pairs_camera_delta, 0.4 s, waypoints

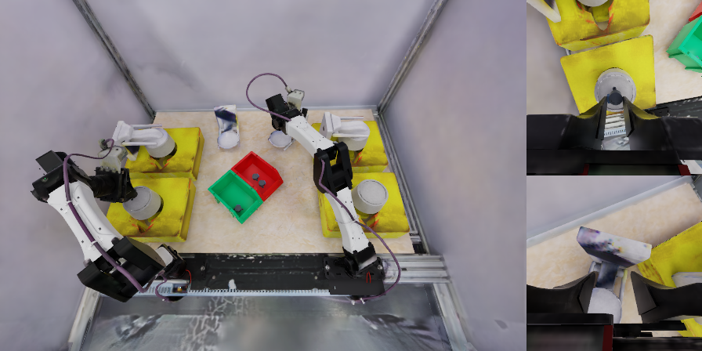R 133 -229 1000, 43 -36 83, 88 35 -31, 70. L -428 52 728, 15 -9 99, 98 15 -13, 29. Camera 857, -3 -49 -87

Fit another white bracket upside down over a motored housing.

R: position x=-4 y=+7 z=+22 rotation rx=+1.6 ry=-1.7 rz=+0.9 grip=-1 | L: position x=-1 y=+9 z=+11 rotation rx=+0.1 ry=-1.3 rz=+0.8 grip=-29
